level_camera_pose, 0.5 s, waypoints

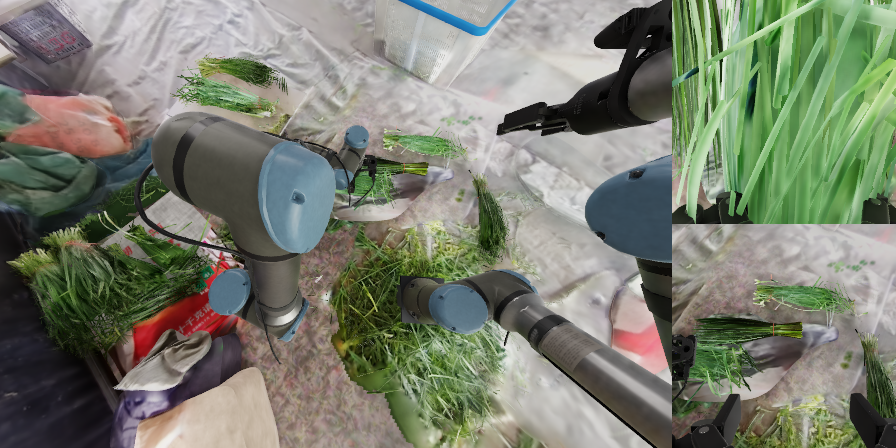R 381 330 298, 2 88 47, 100 0 -3, 88. L 49 785 419, -1 100 -1, 3 -1 -100, 66. Camera 946, -2 96 28, 100 2 0
R595583325502588547600500497088 L512696355499600499503499400066

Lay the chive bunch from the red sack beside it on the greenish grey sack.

R595582325 L552711347500600500499500400027
